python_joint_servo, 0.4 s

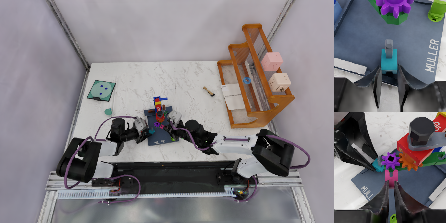R joints 58 82 32 33 4 -1, 217 41 127, 54 79 -28, 83 -56 1, 7. L joints -14 78 9 38 46 25, 232 132 37, 41 -84 -35, -90 -43 -2, 20. Camera -167 28 953, 50 0 -87, -1 -100 -1
right.servo_j([1.019, 1.427, 0.555, 0.579, 0.064, -0.010])
right.gripper.move(0.007)
left.servo_j([-0.237, 1.358, 0.153, 0.670, 0.811, 0.444])
left.gripper.move(0.020)

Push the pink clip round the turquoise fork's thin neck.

right.gripper.move(0.000)
left.servo_j([-0.236, 1.356, 0.153, 0.686, 0.787, 0.424])
left.gripper.move(0.000)
